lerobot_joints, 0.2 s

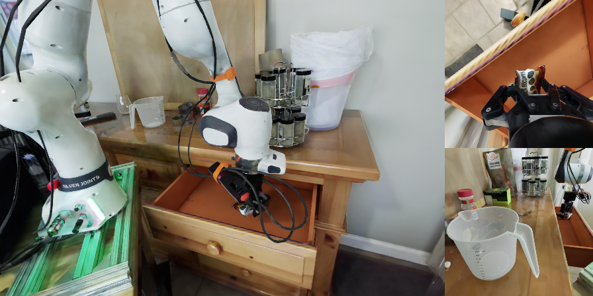R joints -13 29 -1 -141 31 165 -57, 420 -117 -127, -1 15 -99, -24 96 15, 62. Camera 217 -590 350, 25 85 -46, 94 -32 -10
{"j1.pos": -13.4, "j2.pos": 28.8, "j3.pos": -1.1, "j4.pos": -141.3, "j5.pos": 30.6, "j6.pos": 165.3, "j7.pos": -57.5, "grip.pos": 72}

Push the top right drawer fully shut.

{"j1.pos": -16.4, "j2.pos": 38.3, "j3.pos": 1.6, "j4.pos": -135.2, "j5.pos": 31.7, "j6.pos": 169.1, "j7.pos": -59.8, "grip.pos": 71}
